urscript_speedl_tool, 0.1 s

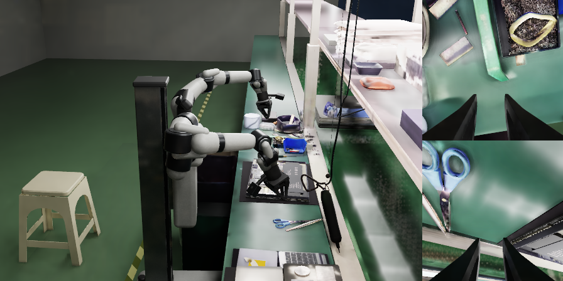R 258 754 1485, 41 91 10, -38 6 92, 22. L 294 702 2296, 26 96 -7, -28 1 -96, 27. Base. Camera 832, 0 34 94, 100 0 0

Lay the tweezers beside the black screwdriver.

speedl(in_tool([0.030, -0.017, -0.004, -0.15, 0.03, -0.15]), a=5) # right
rq_move(192) # right
speedl(in_tool([0.000, 0.000, 0.000, 0.00, 0.00, 0.00]), a=5) # left
rq_move(177) # left
set_base([0.000, 0.000, 0.00])
